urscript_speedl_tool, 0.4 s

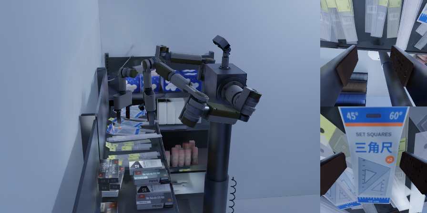R -227 756 1846, -1 100 -3, 49 3 87, 83. L -48 640 1535, 6 100 3, -19 -2 98, 50. Camera 793, 0 34 94, 100 0 0

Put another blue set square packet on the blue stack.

speedl(in_tool([-0.002, 0.005, 0.006, 0.15, -0.08, 0.00]), a=5) # right
rq_move(0) # right
speedl(in_tool([0.000, 0.000, 0.000, 0.00, 0.00, 0.00]), a=5) # left
rq_move(106) # left
